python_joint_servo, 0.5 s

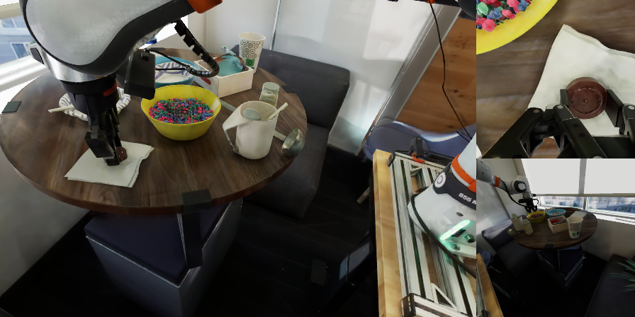R joints 35 46 -21 -73 14 116 -22, 693 264 16, -2 -3 -100, -58 82 -1, 44. Camera 352 534 364, 22 -71 -66, -92 -38 10
arm.servo_j([0.616, 0.805, -0.359, -1.272, 0.247, 2.031, -0.377])
arm.gripper.move(0.044)

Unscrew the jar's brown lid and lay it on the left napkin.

arm.servo_j([0.609, 0.827, -0.356, -1.232, 0.274, 2.034, -0.374])
arm.gripper.move(0.005)
